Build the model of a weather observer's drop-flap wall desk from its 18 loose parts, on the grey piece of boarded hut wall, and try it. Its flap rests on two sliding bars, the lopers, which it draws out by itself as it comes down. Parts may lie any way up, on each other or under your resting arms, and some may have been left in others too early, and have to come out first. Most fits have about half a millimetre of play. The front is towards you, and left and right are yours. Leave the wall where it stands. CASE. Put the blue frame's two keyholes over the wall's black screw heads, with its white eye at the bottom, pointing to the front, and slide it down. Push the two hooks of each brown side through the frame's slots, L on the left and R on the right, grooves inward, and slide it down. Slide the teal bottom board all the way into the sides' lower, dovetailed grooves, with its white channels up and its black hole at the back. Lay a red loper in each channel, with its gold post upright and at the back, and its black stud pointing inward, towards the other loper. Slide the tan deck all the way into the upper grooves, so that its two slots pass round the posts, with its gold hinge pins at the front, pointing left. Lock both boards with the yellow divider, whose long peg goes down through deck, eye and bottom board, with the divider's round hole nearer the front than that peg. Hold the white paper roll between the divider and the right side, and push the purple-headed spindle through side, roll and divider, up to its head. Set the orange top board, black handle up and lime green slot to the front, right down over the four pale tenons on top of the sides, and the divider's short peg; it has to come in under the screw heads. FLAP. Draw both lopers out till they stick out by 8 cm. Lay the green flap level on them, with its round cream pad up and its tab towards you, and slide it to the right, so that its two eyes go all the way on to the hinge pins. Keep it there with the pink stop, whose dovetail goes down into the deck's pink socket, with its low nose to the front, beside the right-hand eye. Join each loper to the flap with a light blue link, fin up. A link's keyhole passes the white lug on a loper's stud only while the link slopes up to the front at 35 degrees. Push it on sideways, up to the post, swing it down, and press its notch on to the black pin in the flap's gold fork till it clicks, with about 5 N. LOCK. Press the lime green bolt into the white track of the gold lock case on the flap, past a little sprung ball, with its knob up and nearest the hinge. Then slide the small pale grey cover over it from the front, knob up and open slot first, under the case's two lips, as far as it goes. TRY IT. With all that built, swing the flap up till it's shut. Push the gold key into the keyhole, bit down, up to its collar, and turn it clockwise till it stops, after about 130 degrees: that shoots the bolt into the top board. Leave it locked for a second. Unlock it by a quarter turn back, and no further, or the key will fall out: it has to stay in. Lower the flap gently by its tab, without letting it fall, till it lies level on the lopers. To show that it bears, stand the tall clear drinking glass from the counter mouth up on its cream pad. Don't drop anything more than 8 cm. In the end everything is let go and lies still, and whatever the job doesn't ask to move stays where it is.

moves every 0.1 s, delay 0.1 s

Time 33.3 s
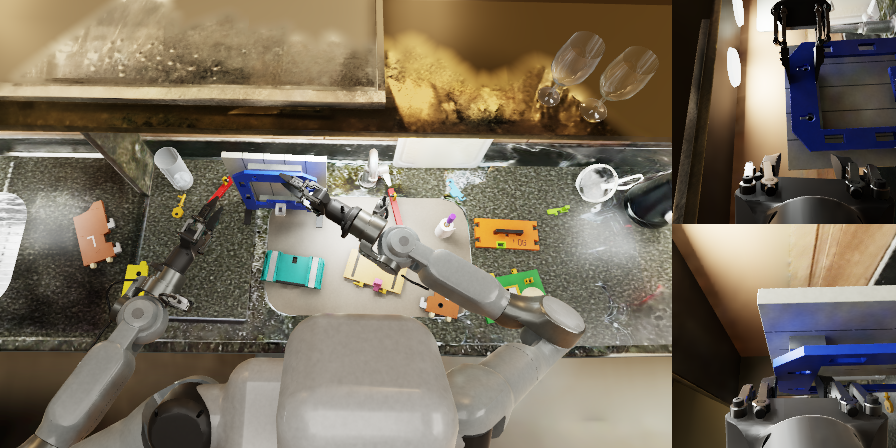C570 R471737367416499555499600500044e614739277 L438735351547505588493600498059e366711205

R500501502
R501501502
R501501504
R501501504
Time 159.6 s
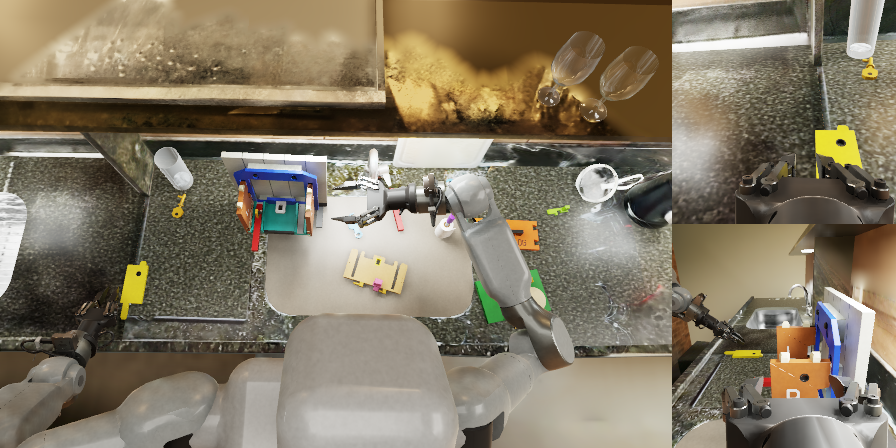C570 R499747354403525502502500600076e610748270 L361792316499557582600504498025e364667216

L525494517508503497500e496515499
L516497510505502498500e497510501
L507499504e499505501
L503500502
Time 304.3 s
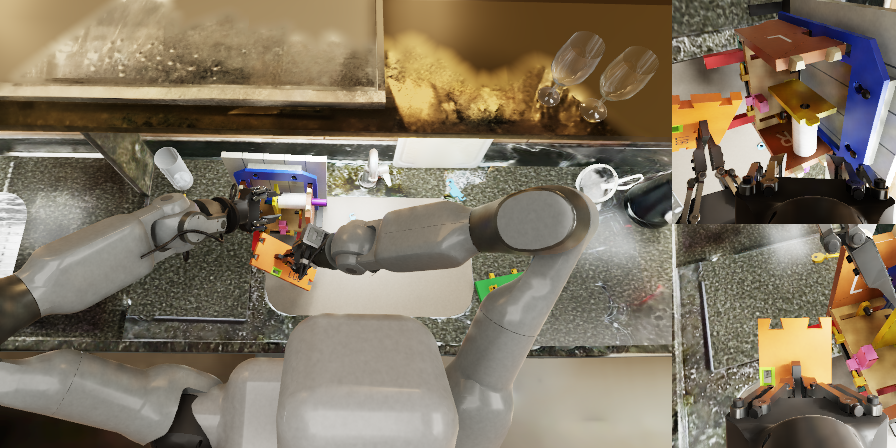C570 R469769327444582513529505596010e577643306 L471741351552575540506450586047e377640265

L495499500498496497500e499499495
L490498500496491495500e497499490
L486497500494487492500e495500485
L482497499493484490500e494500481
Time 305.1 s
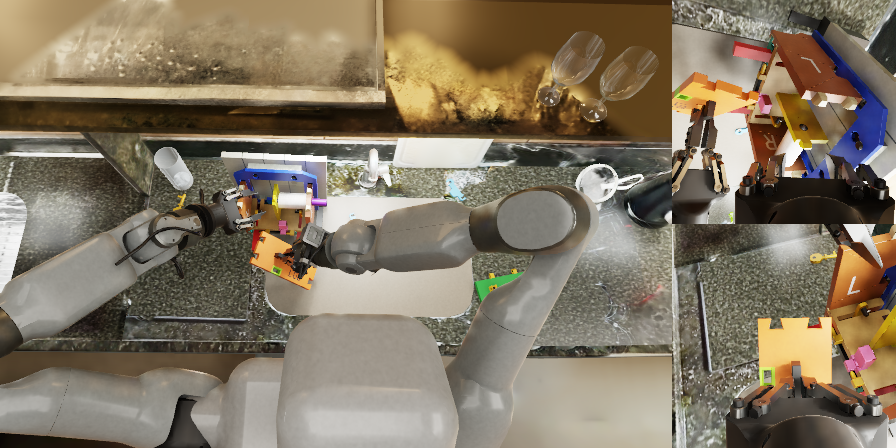C570 R469769327444582513529504595010e577643306 L459739352552569550459470586047e374641253

L469501498489472481500e491508472
L469504497489472481500e492510472
L470507494488473480500e492511473
L471510492487472480500e492513474
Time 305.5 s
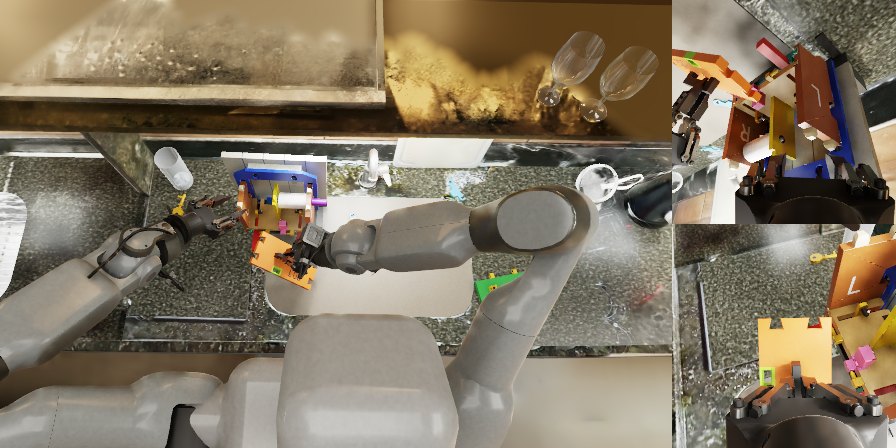C570 R469769327444582513529504595010e577643306 L445740351549564560423500563047e371644242

L475513490487474480500e493514477
L481516486487476481500e493514479
L483516486488478483500e494514482
L489516485489482484500e495513484
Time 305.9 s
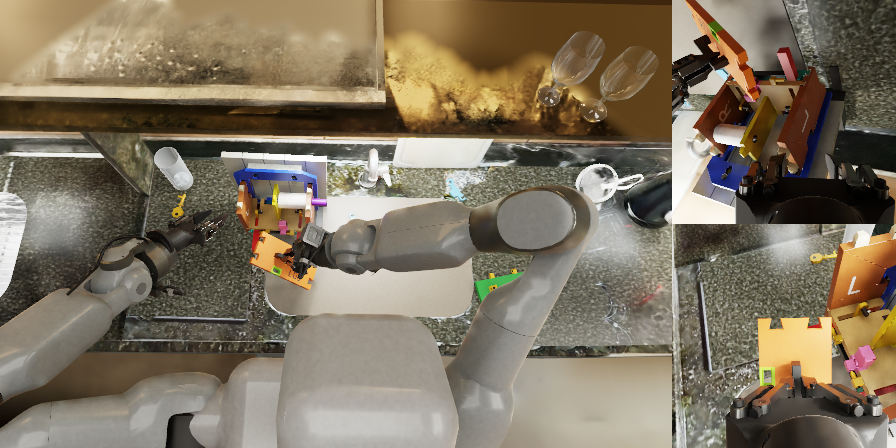C570 R469769327444582513529504596010e577643306 L435746347542563565410533527047e368650233

L492515487490484486500e495512488
L496513488491487489500e496510490
L499509490494491492500e497508493
L500505494497495495500e499505496
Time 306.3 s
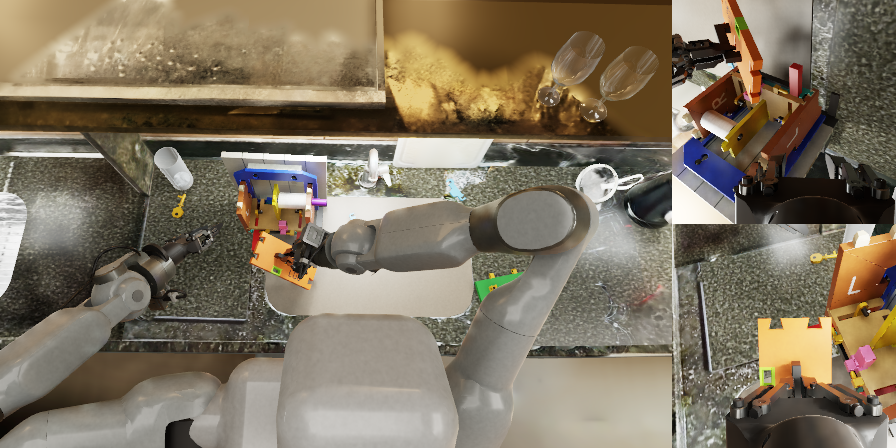C570 R469769327444582513529504596010e577643306 L431752342540564565414551502047e366654228

L501501498499498497500e499502498
hold
hold
hold
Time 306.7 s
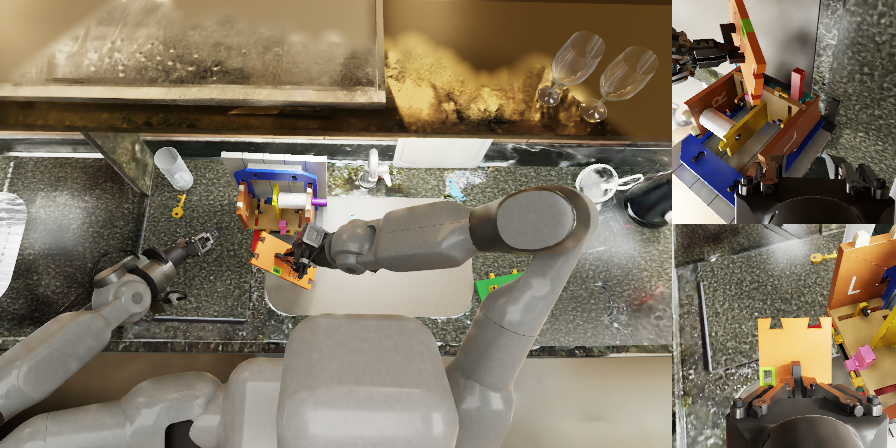C570 R469769327444582513529504596010e577643306 L431753341540564565416554498047e366655227

hold
L500500500e500501500
L498501499499498498500e500501498
L494502498497495496500e500501495
L490503497496492495500e501502493
L487505496495490493500e501502490
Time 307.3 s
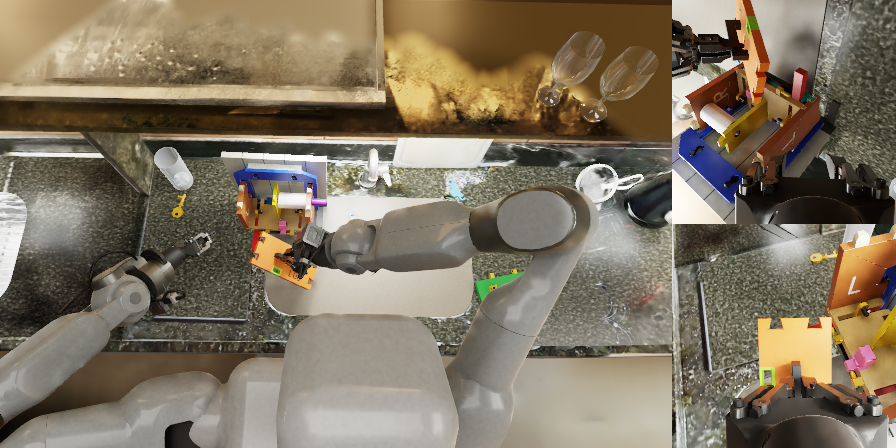C570 R469769327444582513529504596010e577643306 L430754340540564566419558493047e366655226

L484507494494487491500e501503488
L482508493493485490500e502504486
L481509491493483488500e502504484
L481509490492482486500e502506482
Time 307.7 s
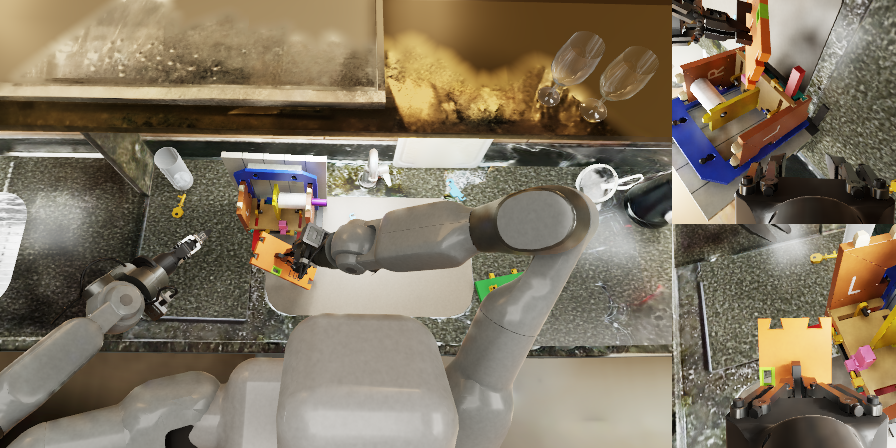C570 R469769327444582513529504596010e577643306 L424757337536565567432567472047e366657221

L482511487491481484500e502508481
L483513486491479483500e502509480
L483515485490478481500e502511480
L487516483490477479500e503513479
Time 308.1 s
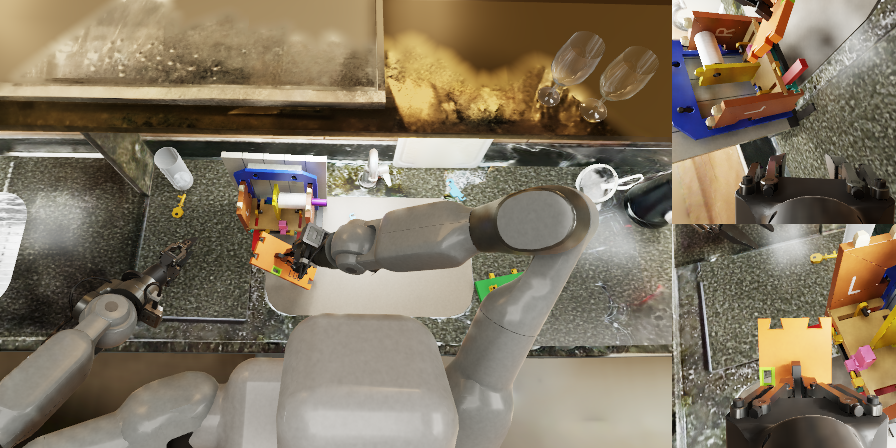C570 R469769327444582513529504596010e577643306 L417762332532565569463576446047e367661213

L490517482489477478500e503515479
L495518481489477476500e503517479
L500517482489477474500e503519479
L504518482489477473500e503521480
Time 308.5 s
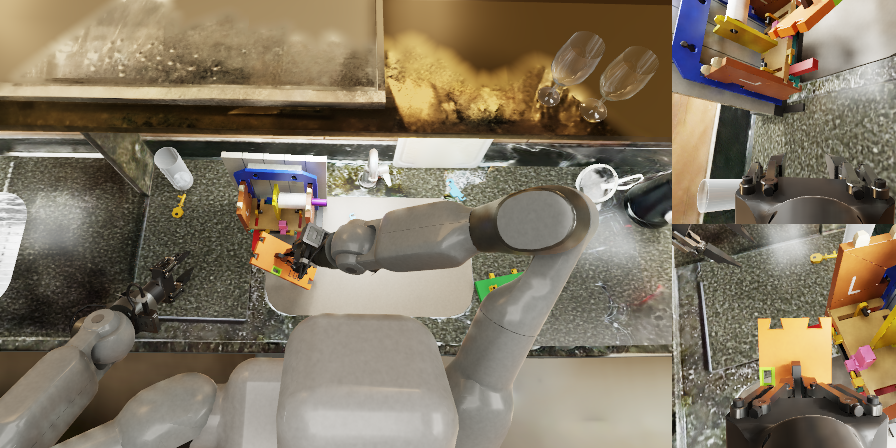C570 R469769327444582513529504596010e577643306 L415769324531565569512570429047e368667205

L509518482489477473500e504523481
L515517483488478472500e504524482
L521515485488480471500e504525484
L526512486488481470500e504526486
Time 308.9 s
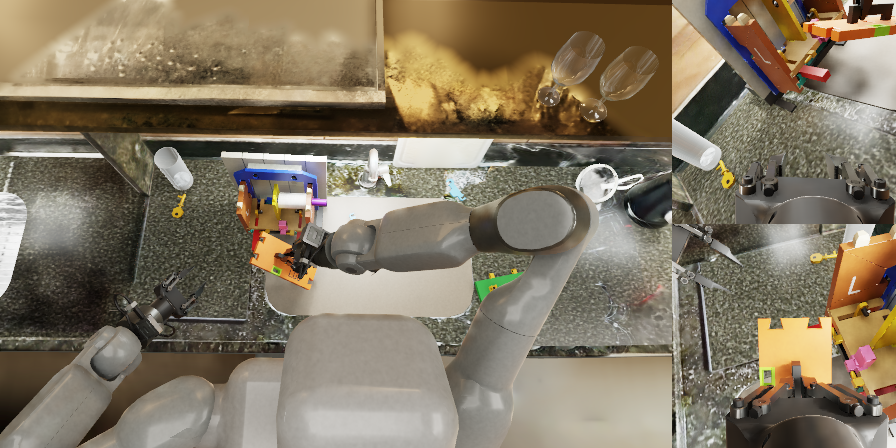C570 R469769327444582513529504596010e577643306 L420776317535563570560542432047e370677198

L530510488488482470500e504527487
L533508490489484470500e504528489
L536504492489485470500e504528491
L536501494489487471500e504527493
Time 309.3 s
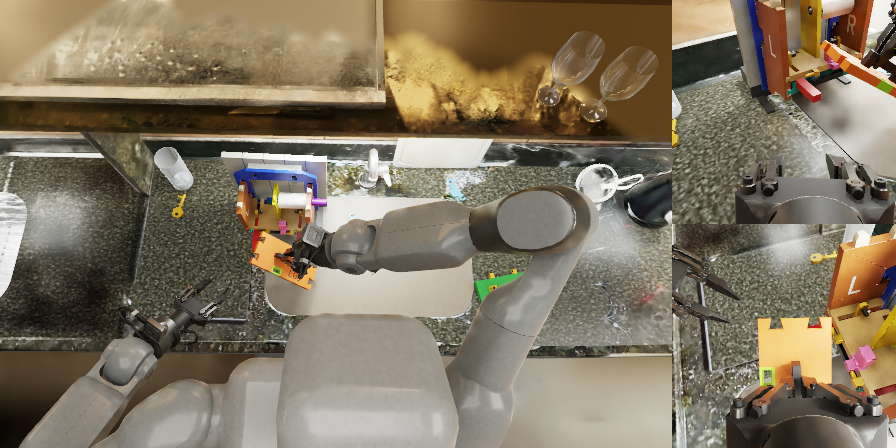C570 R469769327444582513529504596010e577643306 L434779313544557569585497448047e371688193

L537498495490489472500e504527494
L536496496490490473500e504526496
L534495497490491474500e504524498
L532493499491492476500e503523499
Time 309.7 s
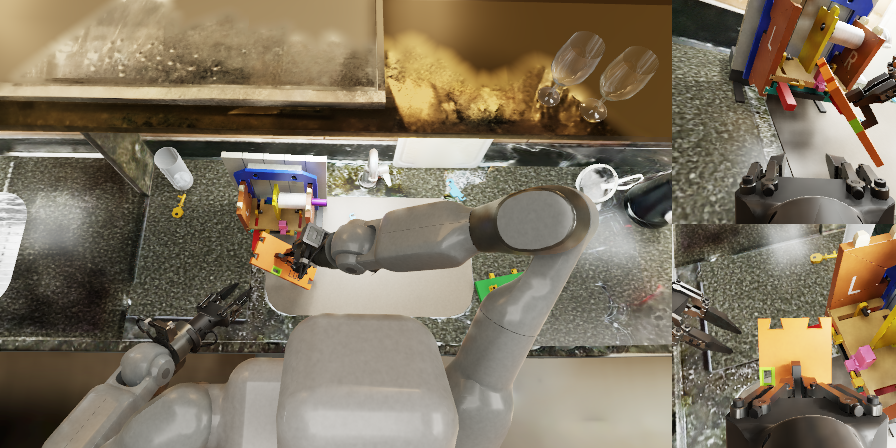C570 R469769327444582513529504596010e577643306 L449778311554547570582455466047e373698191

L530492499492493478500e503521500
L527492499493495481500e503519500
L523491500494496483500e503517501
L519492500495497486500e502514501
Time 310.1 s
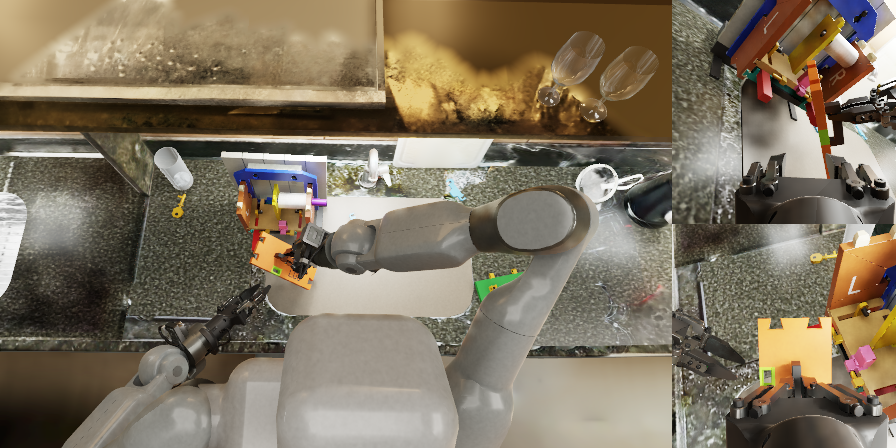C570 R469769327444582513529504596010e577643306 L461774311561537570567428480047e374707191

L515494500496498489500e502511501
L511495500497499492500e502508501
L506497500498499495500e501505500
Le501502500
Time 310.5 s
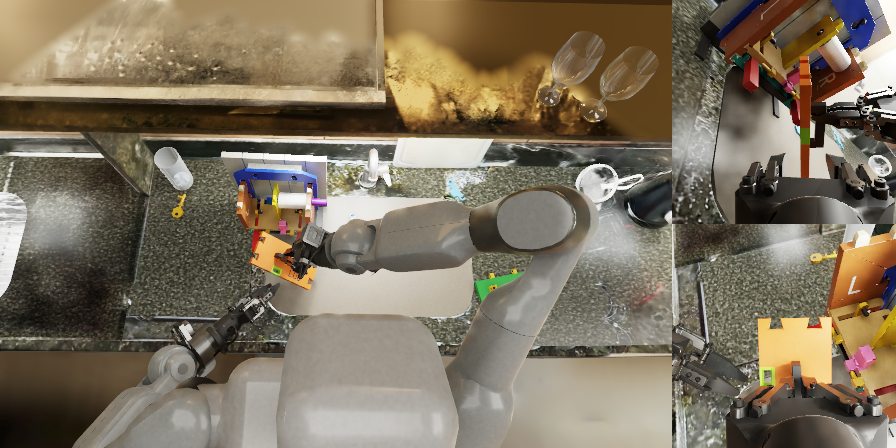C570 R469769327444582513529504596010e577643306 L467771311564531570556418486047e374711192

hold
hold
hold
hold
L502502505500500501479
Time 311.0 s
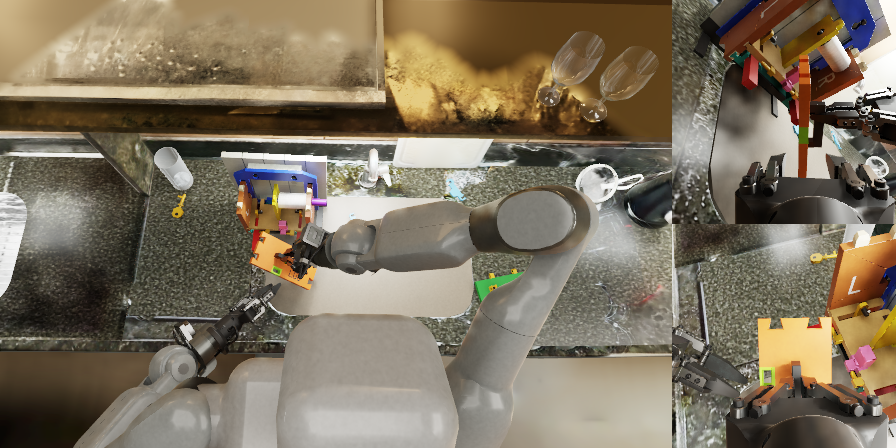C570 R469769327444582513529504596010e577643306 L467771311564531570555418486047e374712192

L504504511500501501479
L508505513500501501486
L510507512
L508504507
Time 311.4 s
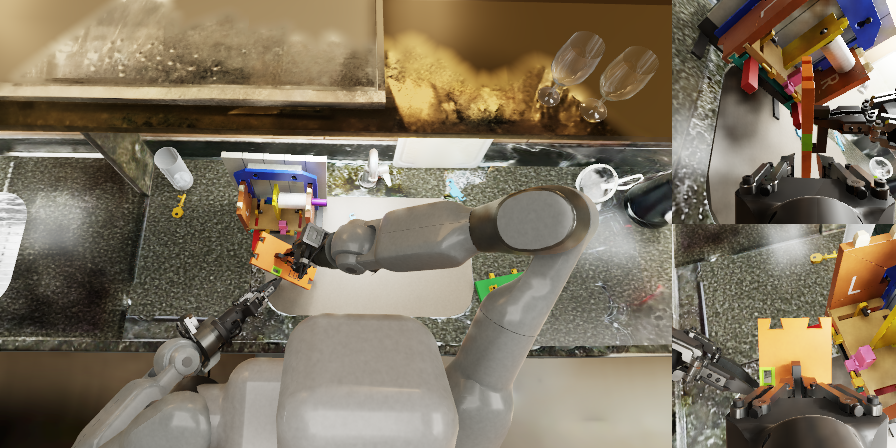C570 R469769327444582513529504596010e577643306 L469773315564532570556418486026e372716196

L506503506
L506503506
L506503506
L505503505
